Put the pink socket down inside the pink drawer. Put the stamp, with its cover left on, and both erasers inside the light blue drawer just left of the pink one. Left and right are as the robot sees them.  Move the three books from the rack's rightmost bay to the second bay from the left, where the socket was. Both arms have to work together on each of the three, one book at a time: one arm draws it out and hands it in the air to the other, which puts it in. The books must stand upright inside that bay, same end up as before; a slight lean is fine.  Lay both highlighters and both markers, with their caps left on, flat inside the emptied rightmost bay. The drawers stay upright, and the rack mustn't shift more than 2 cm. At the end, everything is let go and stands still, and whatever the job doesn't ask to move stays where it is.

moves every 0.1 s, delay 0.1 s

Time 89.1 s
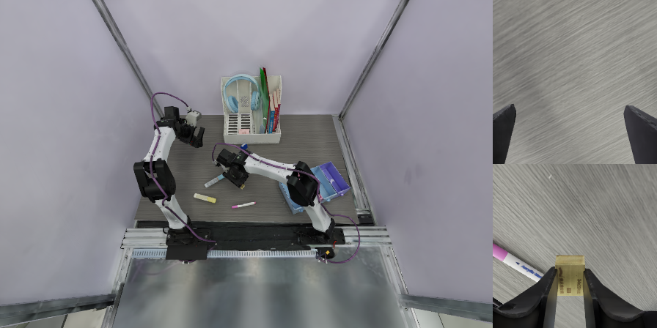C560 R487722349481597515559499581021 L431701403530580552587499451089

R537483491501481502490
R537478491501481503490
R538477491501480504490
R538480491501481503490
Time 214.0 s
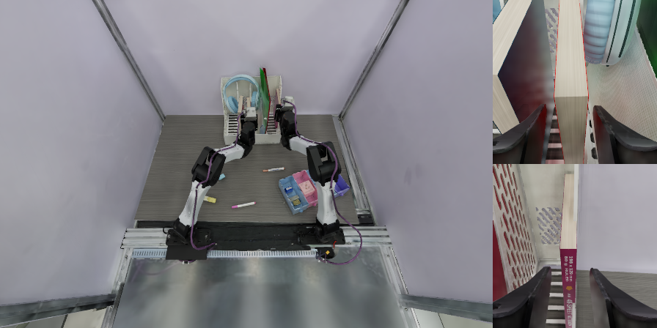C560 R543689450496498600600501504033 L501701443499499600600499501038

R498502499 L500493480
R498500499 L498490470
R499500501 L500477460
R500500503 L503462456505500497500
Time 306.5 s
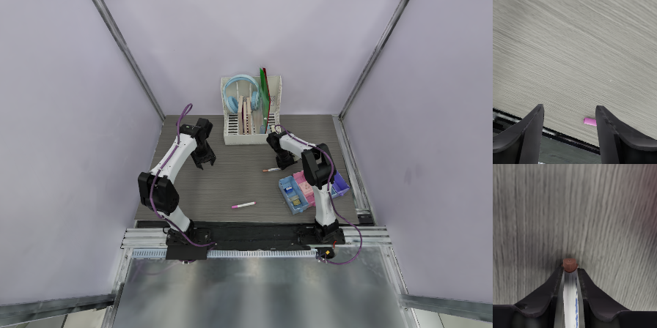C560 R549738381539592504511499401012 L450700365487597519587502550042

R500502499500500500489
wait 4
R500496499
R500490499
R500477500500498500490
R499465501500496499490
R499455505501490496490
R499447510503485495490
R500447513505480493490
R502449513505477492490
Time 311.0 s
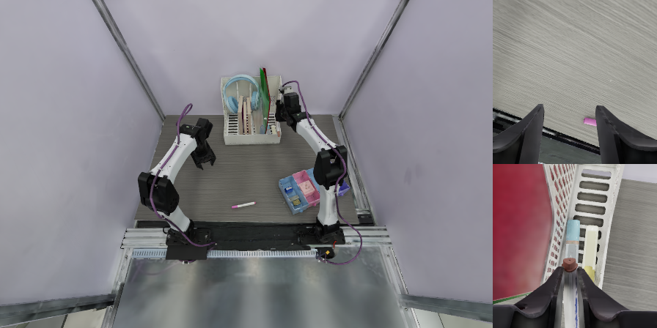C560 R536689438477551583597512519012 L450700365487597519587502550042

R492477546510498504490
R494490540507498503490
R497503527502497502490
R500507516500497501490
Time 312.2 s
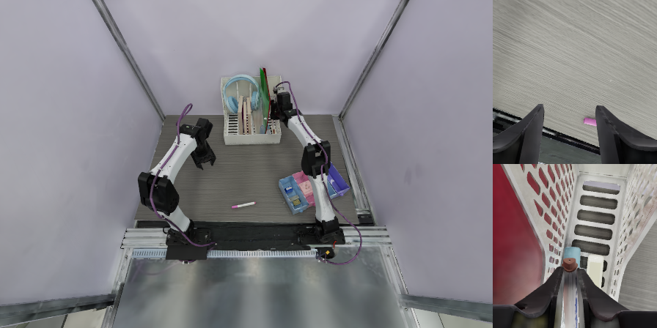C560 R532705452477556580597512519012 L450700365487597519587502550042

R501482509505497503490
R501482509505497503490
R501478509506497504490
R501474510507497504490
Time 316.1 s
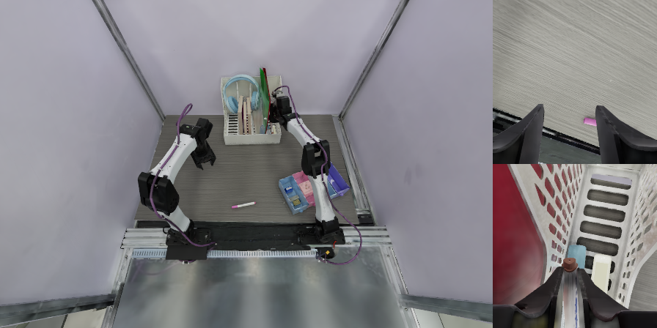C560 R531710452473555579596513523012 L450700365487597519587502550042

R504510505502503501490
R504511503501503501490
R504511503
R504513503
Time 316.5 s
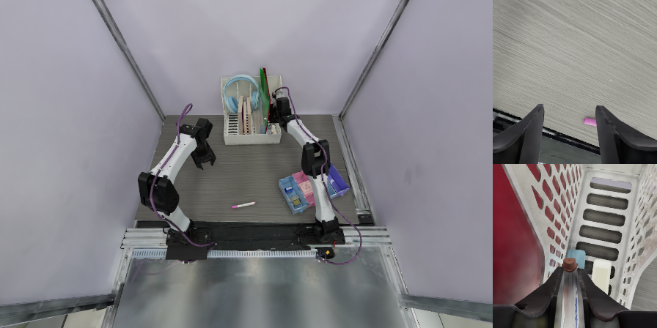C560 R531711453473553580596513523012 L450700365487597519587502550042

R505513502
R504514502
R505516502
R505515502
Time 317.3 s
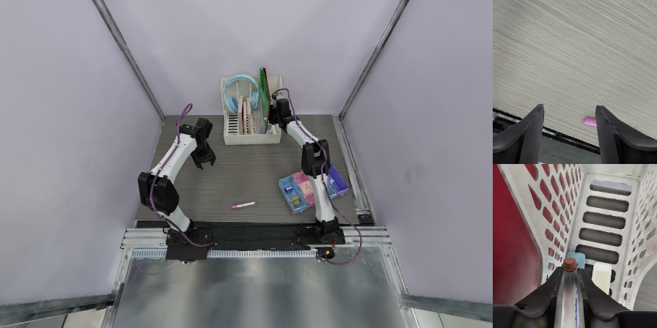C560 R530713453473552581596513523012 L450700365487597519587502550042

R505514501498502500490
R505513501498502500490
R503511500
R503510501
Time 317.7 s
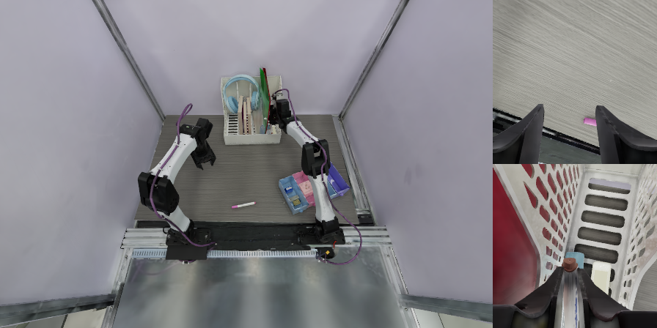C560 R531713453474552582597513522012 L450700365487597519587502550042

R503510500
R502509500
R501508500
R500507500
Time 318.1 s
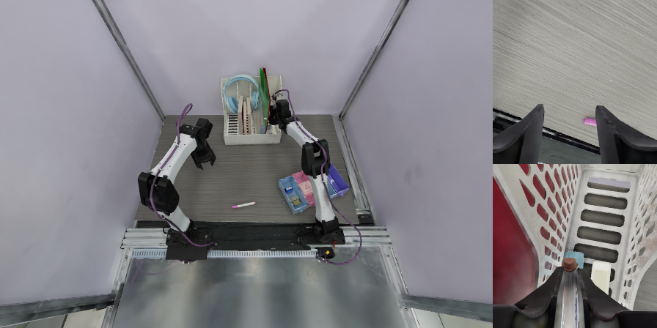C560 R531714453474552582597514522012 L450700365487597519587502550042

R500504500
hold
R500497500
R500497500
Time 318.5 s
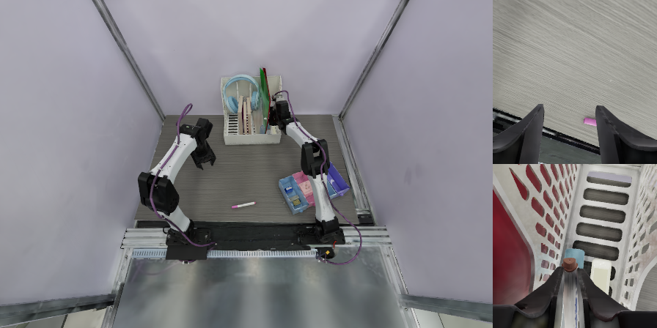C560 R531717453475553581597514521012 L450700365487597519587502550042

R500497500
R500497500
R500498500
R500498500
R500498500
R500498500
R500498500
R500498500500500500514
R500498500500500500509
R499498500500500500508
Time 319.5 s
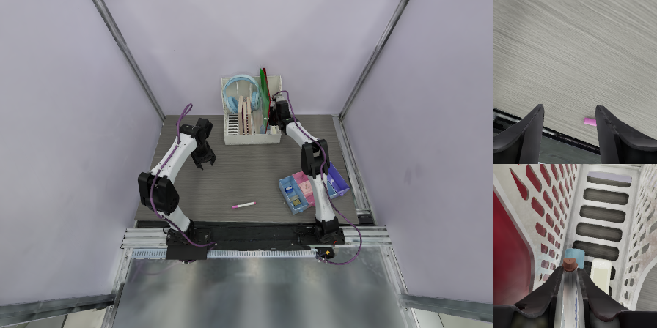C560 R531717453475553581597514521013 L450700365487597519587502550042

R500498500
R500498500
hold
hold
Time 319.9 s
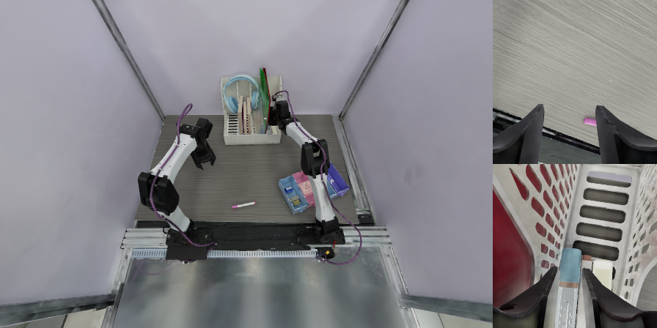C560 R531717453475553581597514521021 L450700365487597519587502550042

R500498500
R500498500
hold
R500498500
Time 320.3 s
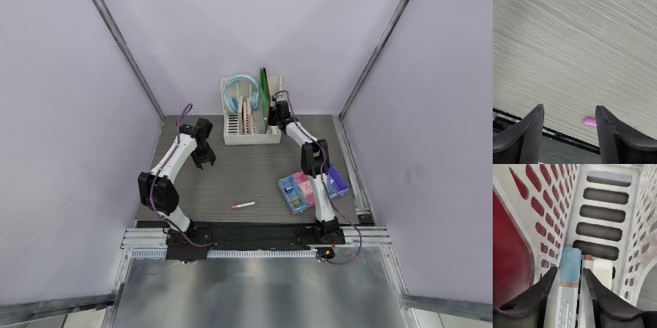C560 R531717453475553581597514521021 L450700365487597519587502550042

R500494499
R501491497
R502481492
R504470487
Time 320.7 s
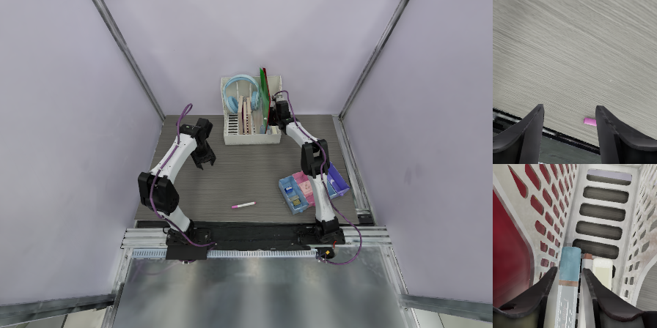C560 R531717453475554580597514521021 L450700365487597519587502550042

R505458481
R506446476
R508442467
R509446460
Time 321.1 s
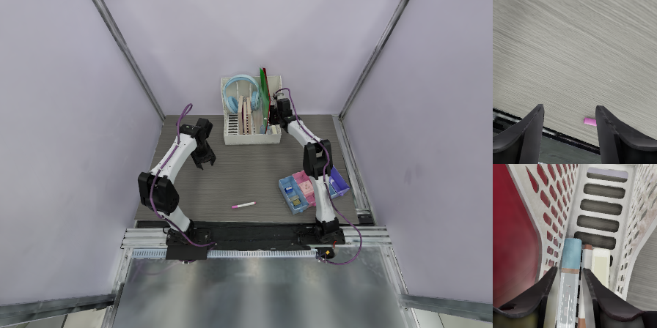C560 R532709449475554580597514521021 L450700365487597519587502550042

R510460453
R510470452
R508478453
R505481453
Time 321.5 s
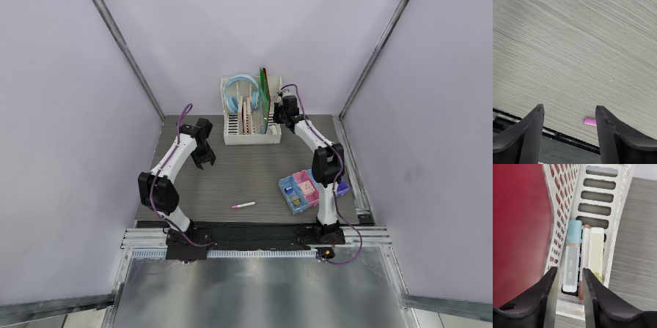C560 R536696437475553581597513521021 L450700365487597519587502550042

R502480453500499500500
R499480454
R493484452500494500500
R489491449498491499500
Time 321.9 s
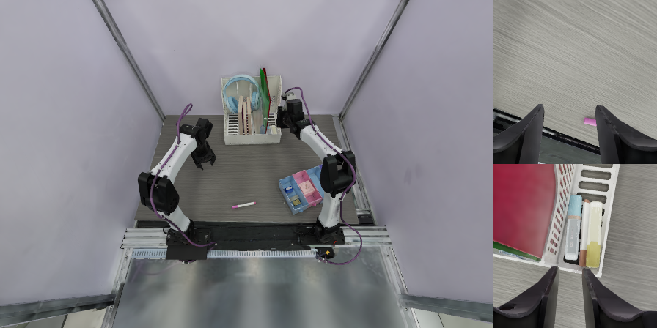C560 R538690425475553581597513521021 L450700365487597519587502550042

R488499458497491499500
R481507458495486498500
R475513458495482497500
R477516462494483496500
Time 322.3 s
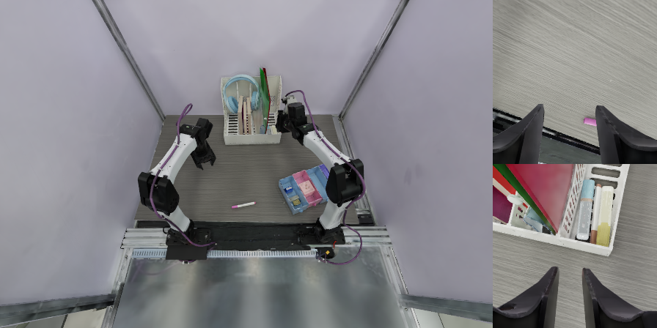C560 R537686415472553580596514525021 L450700365487597519587502550042

R474516458494480495500
R473513456495478495500
R477512460496481496500
R475513456496479495500
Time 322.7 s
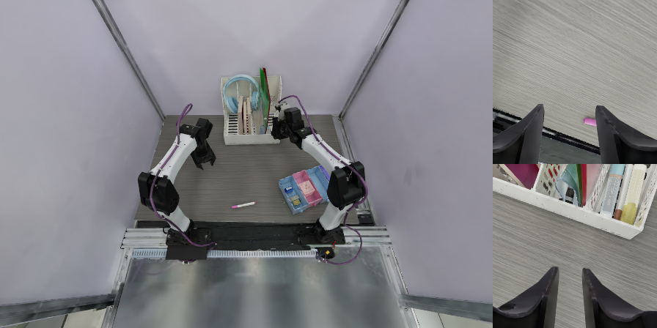C560 R530690405462559571591513539021 L450700365487597519587502550042

R474514455496478495500
R478514460496481495500
R476515457496479495504
R475515455496478494500
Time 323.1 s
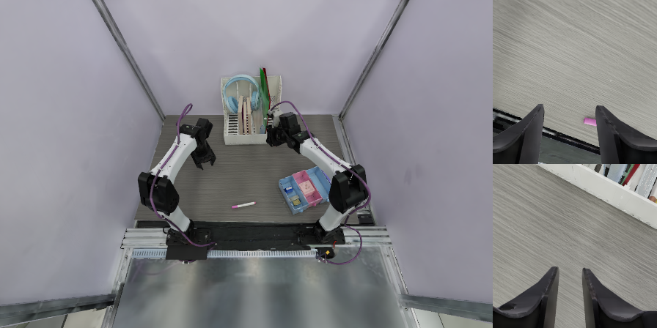C560 R524693397454562563585511551021 L450700365487597519587502550042

R480514460497481495500
R478515456496479494500
R477516454496479494500
R481515459497481495500
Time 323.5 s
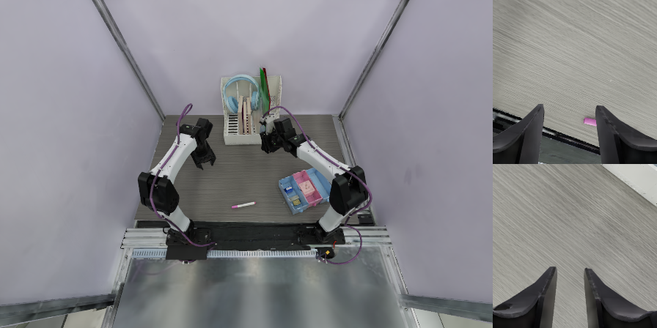C560 R517695387447566553576509564024 L450700365487597519587502550042

R479517455496479494505
R479517453496478494505
R483514459497481495500
R481516455497480494500
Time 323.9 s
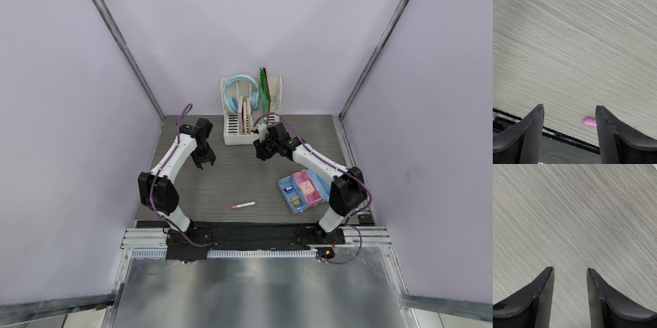C560 R510698378443570543565507575029 L450700365487597519587502550042

R481519453497479494500
R484516459497481494500
R483518456497480494500
R482519455497479493500
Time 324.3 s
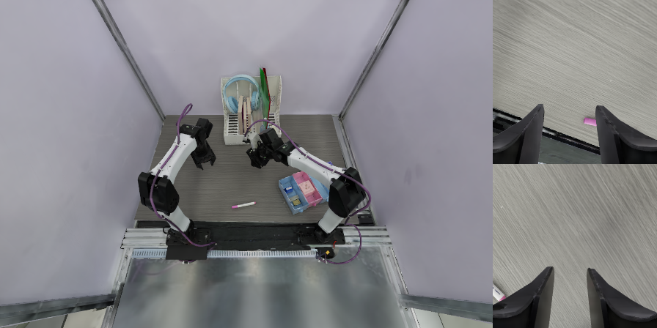C560 R504701368440573533553506585029 L450700365487597519587502550042

R485519460497482494500
R483522456497480493506
R483525456496479492506
R486525461496482492500
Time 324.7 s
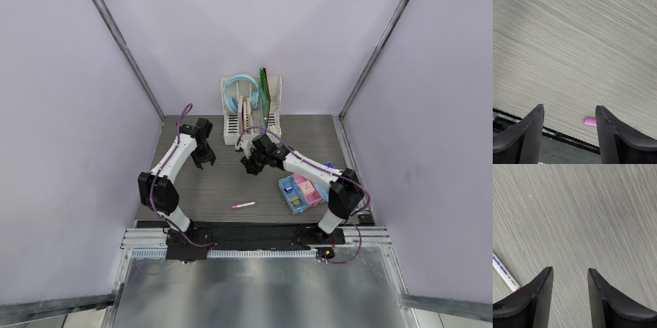C560 R498703359439575524540503591032 L450700365487597519587502550042

R484529458496480491500
R483528458497479491500
R485523464497482493500
R483522462498481493500
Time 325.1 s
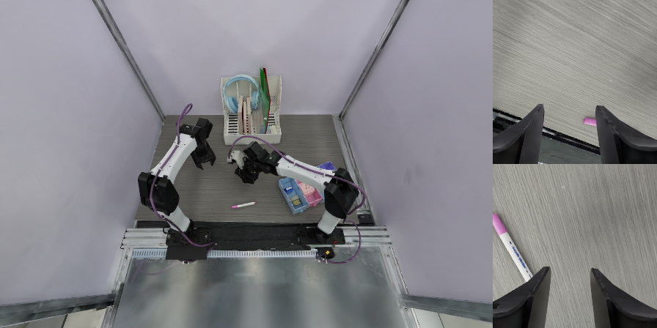C560 R493708349441580514526502597034 L450700365487597519587502550042

R481521461499480493500
R484517467499482494500
R483521463499480494500
R484525463500480493500
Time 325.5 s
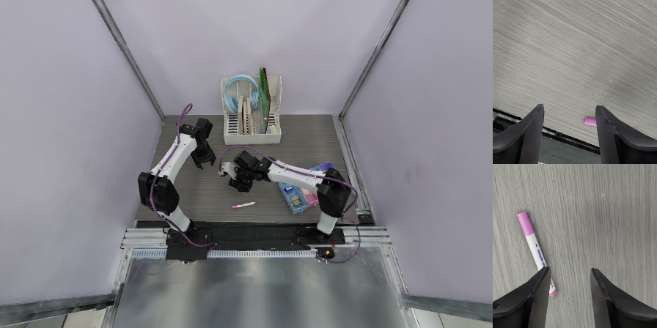C560 R487712339444583505510501599034 L450700365487597519587502550042

R487522468500483494500
R488526469500483493500
R491526475500485494500
R492525479500486494500
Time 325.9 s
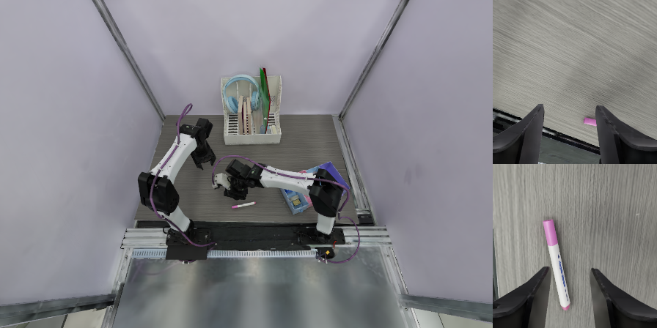C560 R482718331448585498496501600034 L450700365487597519587502550042

R495521482500488495500
R496520485500490497500
R498518488500492498500
R499518490500493498500
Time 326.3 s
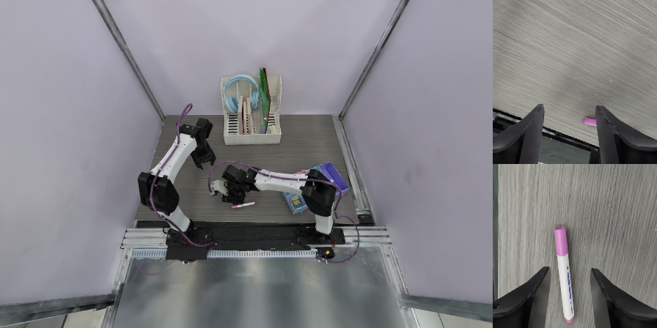C560 R480723328451587494489500599034 L450700365487597519587502550042

R499521490500493498500
R500522489499493498500
R501521489499494498500
R502522489499494497500
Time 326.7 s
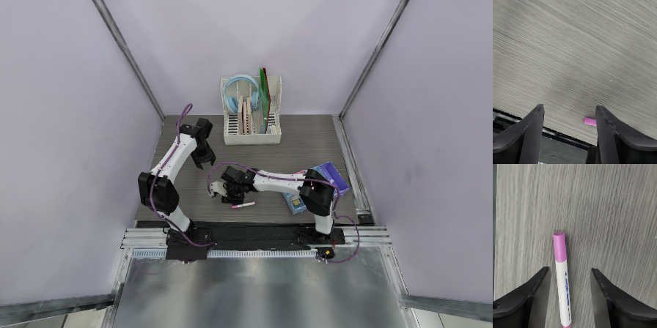C560 R479724328451587494486499599034 L450700365487597519587502550042

R504524488498495497500
R504524488498495497500
R505521488498495497500
R505518489498495497500
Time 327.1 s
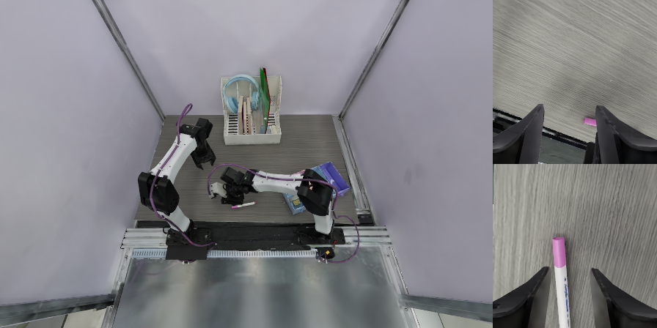C560 R479726328451587494486499599034 L450700365487597519587502550042

R504516489499495498500
R505515489498496497500
R505516489498496497500
R505514490498496497500
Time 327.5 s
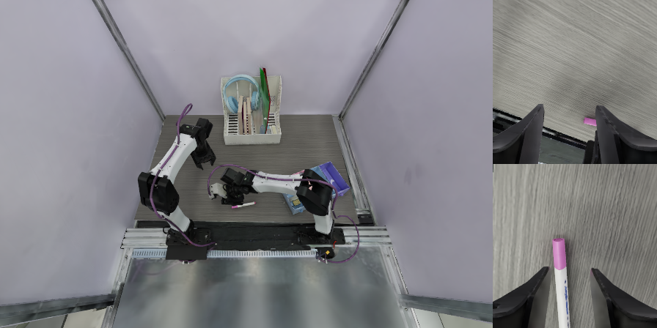C560 R479728327452587493485499599034 L450700365487597519587502550042

R503509493498497498500
R501503496
R499499498
R499498499
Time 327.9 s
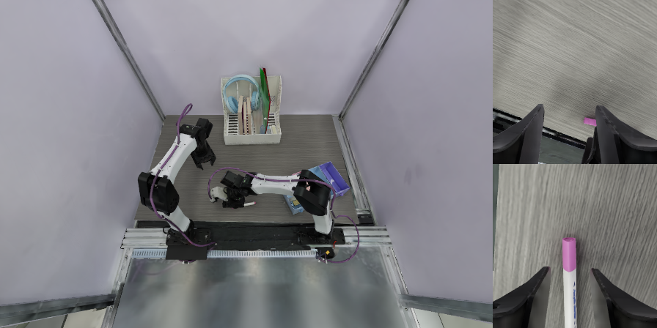C560 R480731325454589491482501598034 L450700365487597519587502550042

R499498499
hold
hold
hold
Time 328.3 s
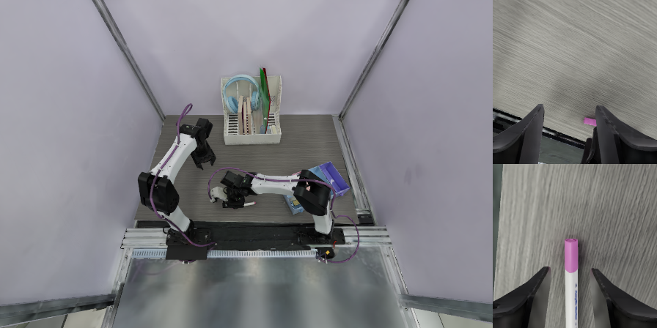C560 R480731325454588490481501598034 L450700365487597519587502550042

R498501500501500501500
R497503499501499501500
R497508499
R498512499
R500513500
R501514500
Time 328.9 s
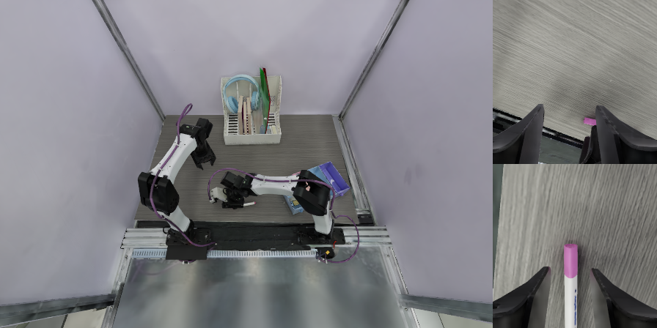C560 R479731325453588490481500598034 L450700365487597519587502550042

R501512500
R500512500
R500510500
R500511500
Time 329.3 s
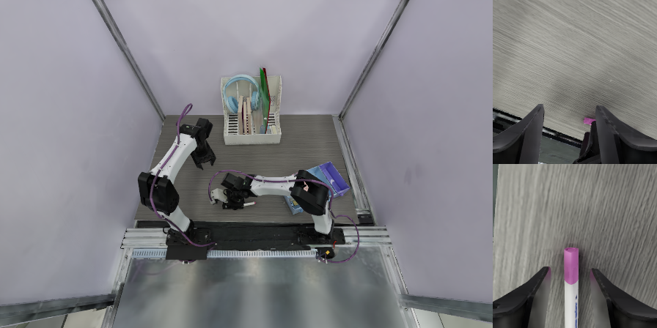C560 R479735325453588490481501598034 L450700365487597519587502550042

R500511500
R501510500
R501508500
R501505500
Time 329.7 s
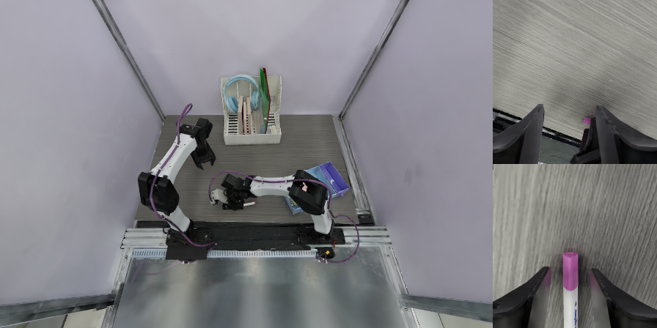C560 R479737325453588490481500598034 L450700365487597519587502550042

R501504500
R501504500
R501504500
R501504500
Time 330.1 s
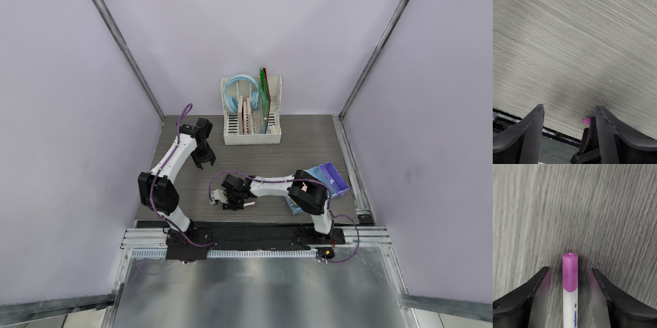C560 R479737325453588490481500598034 L450700365487597519587502550042

R502503500
R501502500
hold
hold
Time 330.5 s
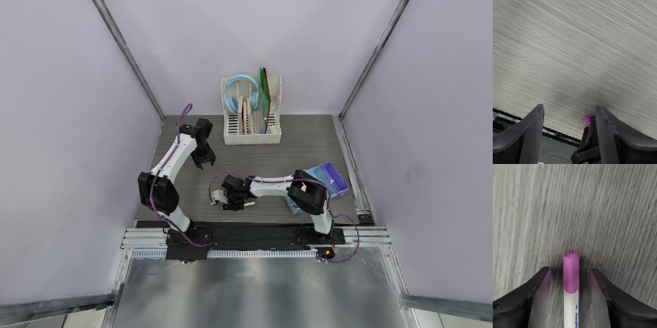C560 R479738325453588490480501598034 L450700365487597519587502550042

hold
R500500500500500500493
R500501500500500500493
R500502500500500500485
R500502500500500500490
R500502500500500499475
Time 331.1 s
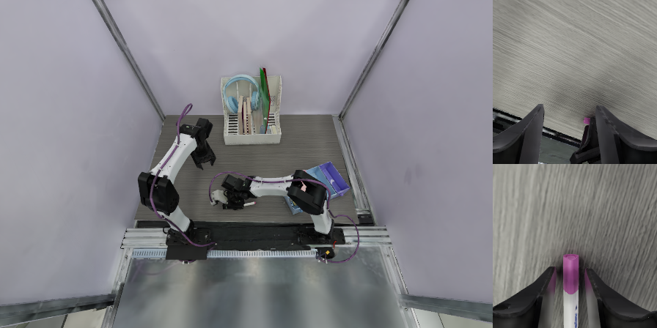C560 R479738325453588490480501598022 L450700365487597519587502550042

R501502500500500499481
R500501500500500500489
R500501500500500500490
R500501500500500500490
R501501500500500499490
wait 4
R501495500
R501489500
R503476503500502500490
R505463506499504501490
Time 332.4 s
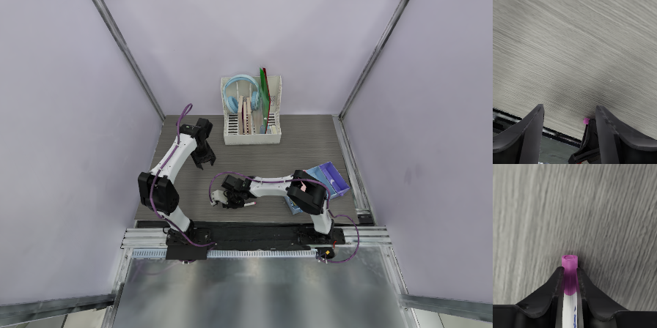C560 R479738325454588490480501598011 L450700365487597519587502550042

R511453517499509504490
R515444528499515508490
R519442537500520511490
R523447541499524511490
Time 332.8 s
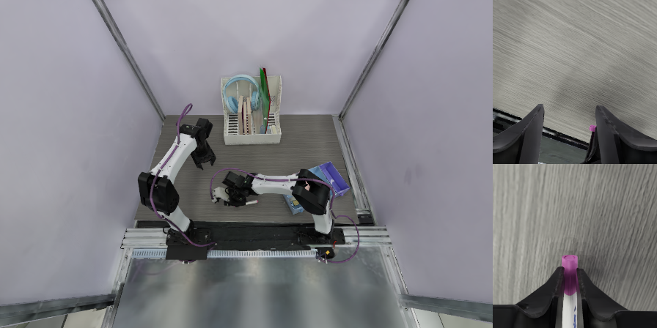C560 R482732328454588492485501599011 L450700365487597519587502550042

R522463530497520509490
R523471527496520508490
R523473527497520508490
R519471525498518509490
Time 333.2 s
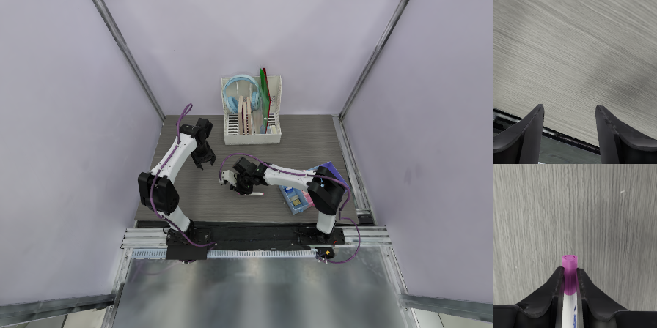C560 R489724339448585501505502600011 L450700365487597519587502550042

R518465530499520511490
R518462533501521513490
R515466529501519512490
R517466530501519512490
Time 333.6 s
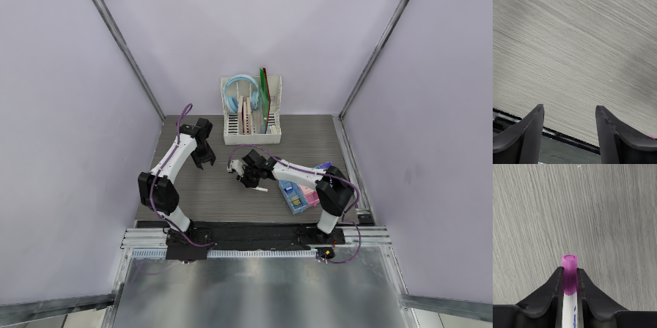C560 R496719347445583509522504598011 L450700365487597519587502550042

R517464533502521512490
R516467530502519511490
R518465532503520512490
R520464535504521512490
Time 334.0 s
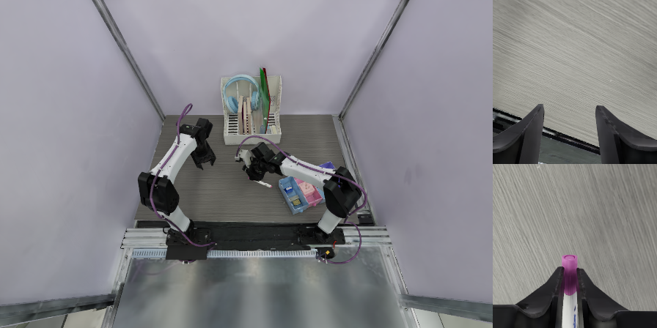C560 R501714355442579519537506593011 L450700365487597519587502550042

R518467532504520511490
R519466534505521511490
R521464537506522511490
R519466533506520510490
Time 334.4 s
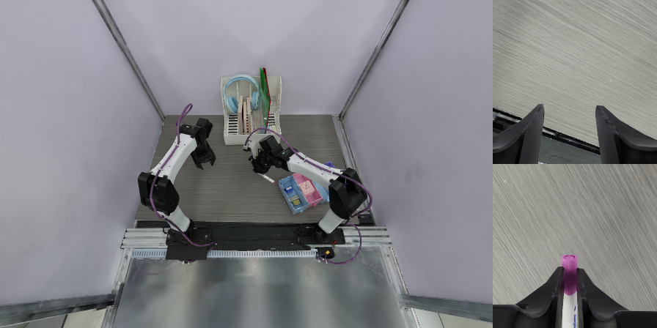C560 R507709364442576529552507585011 L450700365487597519587502550042

R521463536507521511490
R522460539508523511490
R520460537508521511490
R520457539510522511490
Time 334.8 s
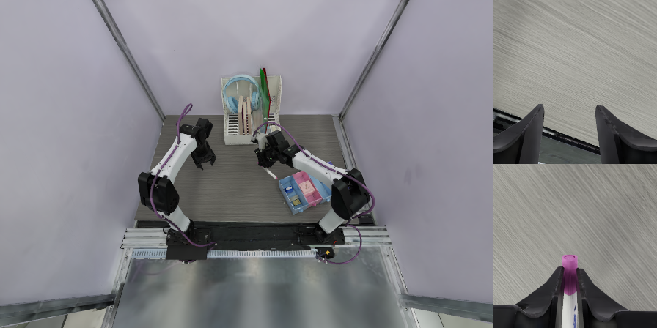C560 R513706372445574539565509575011 L450700365487597519587502550042

R521452542511523511490
R518451540512521511490
R519447544513522512490
R521447545514523512490
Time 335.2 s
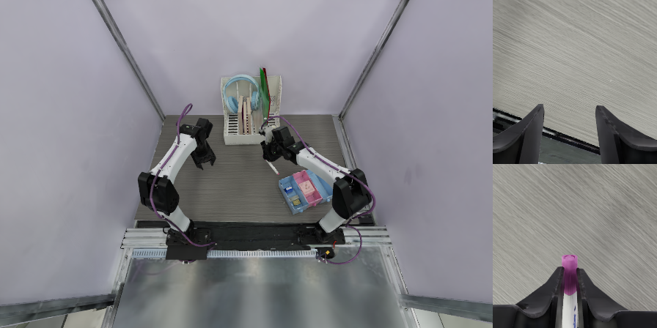C560 R519703380450571550577510563011 L450700365487597519587502550042

R520450541513521511490
R522450544514523510490
R523450545514524510490
R520454541513522509490
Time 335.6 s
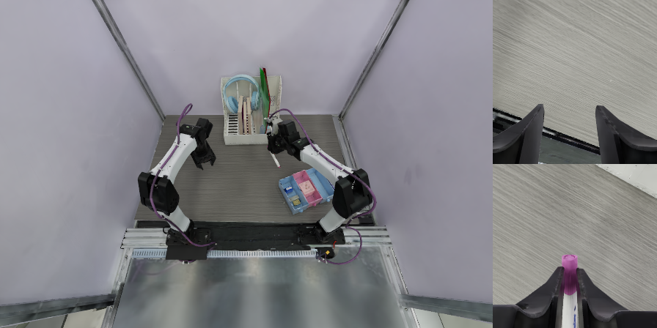C560 R525697390457565562586510550011 L450700365487597519587502550042

R522456545513523509490
R524459547512524508490
R523463543511522507490
R523462546512523507490
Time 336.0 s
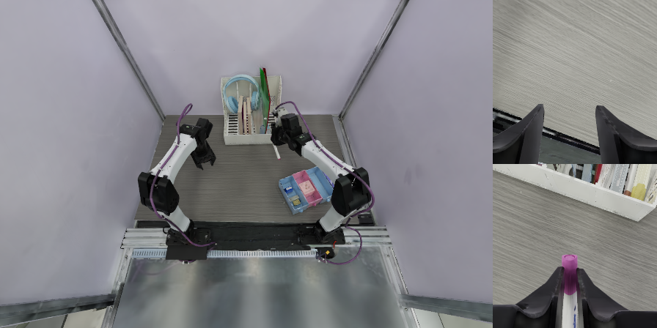C560 R529691398465560572592510537011 L450700365487597519587502550042

R523461548513523508490
R521463545513521507490
R518466548513519507490
R515468550513516506490
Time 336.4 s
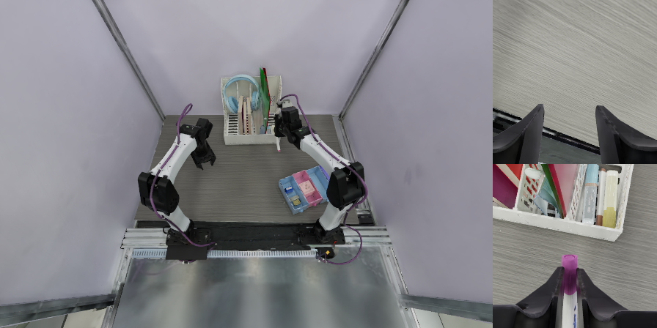C560 R533687410477556580597510521011 L450700365487597519587502550042

R513468553513514506490
R511470555513512506490
R509471555513509506490
R507471556513508506490
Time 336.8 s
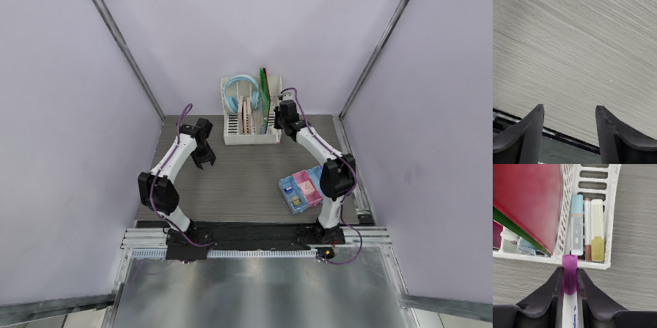C560 R535687424484552584599510513011 L450700365487597519587502550042

R507471544512506505490
R507472543511505505490
R507472544511505504490
R506471551512505504490
